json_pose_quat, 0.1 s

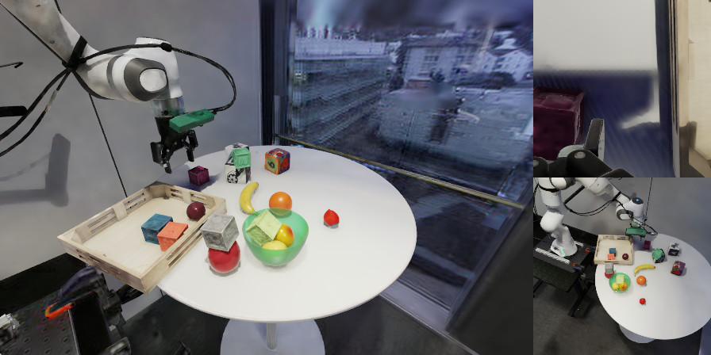R 504 233 119, 3 3 -100, -96 -29 -3, 87. Camera 260 -417 429, 60 64 -48, 72 -69 -1
{"arm": {"position": [0.504, 0.233, 0.119], "rotation": [0.020, -0.802, 0.597, -0.001], "gripper": 0.087}}

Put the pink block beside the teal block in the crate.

{"arm": {"position": [0.569, 0.283, 0.095], "rotation": [0.000, -0.779, 0.626, 0.000], "gripper": 0.088}}
